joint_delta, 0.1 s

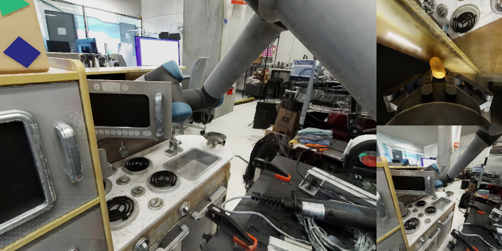R joints -193 -39 87 -184 -46 134, 841 113 280, 67 55 -50, -70 68 -19, 32. Camera 198 403 473, 61 -71 -35, -75 -66 3

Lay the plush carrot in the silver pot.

R500499500498500501468
